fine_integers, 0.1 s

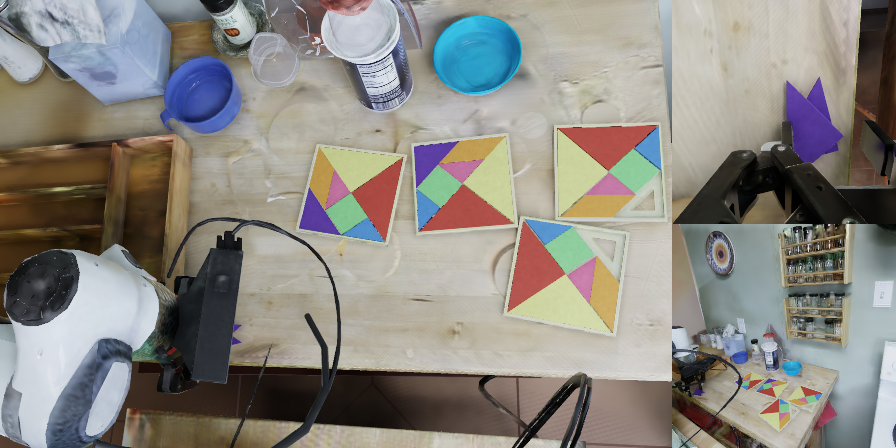R 236 172 16, -1 -1 -100, -100 3 1, 53. Camera 144 -205 856, 28 24 -93, 7 -97 -23
23592,17175,1589,21795,-22393,-60,5338

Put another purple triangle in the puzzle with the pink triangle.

24361,17559,1471,21872,-22485,44,5334
